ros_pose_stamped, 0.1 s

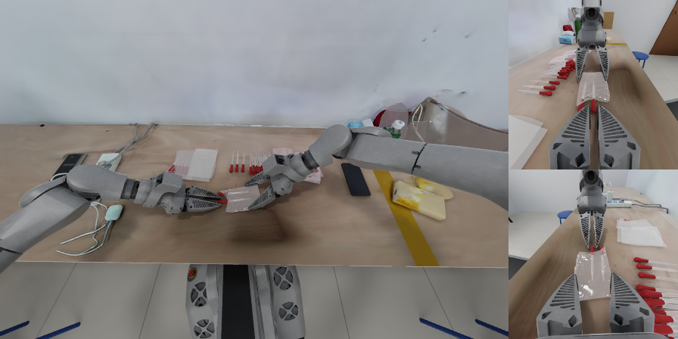R 328 -88 21, 0 72 -69, 100 1 0, 80. L 326 33 19, -1 -78 -62, -100 2 0, 18. Base. Camera 79 -75 566, 55 -7 -83, -16 -99 -2
right_pose: {position: {x: 0.3283, y: -0.0880, z: 0.0206}, orientation: {x: -0.649, y: -0.653, z: -0.276, w: 0.278}}
right_gripper: {position: 0.0805}
left_pose: {position: {x: 0.3263, y: 0.0332, z: 0.0188}, orientation: {x: 0.632, y: -0.642, z: 0.305, w: 0.309}}
left_gripper: {position: 0.0181}
base: {forward: 0.0000, left: 0.0000, turn_left: 0.000}

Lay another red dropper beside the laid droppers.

right_pose: {position: {x: 0.3283, y: -0.0880, z: 0.0205}, orientation: {x: -0.648, y: -0.653, z: -0.276, w: 0.278}}
right_gripper: {position: 0.0776}
left_pose: {position: {x: 0.3260, y: 0.0327, z: 0.0191}, orientation: {x: 0.632, y: -0.642, z: 0.305, w: 0.309}}
left_gripper: {position: 0.0130}
base: {forward: -0.0002, left: 0.0001, turn_left: 0.000}
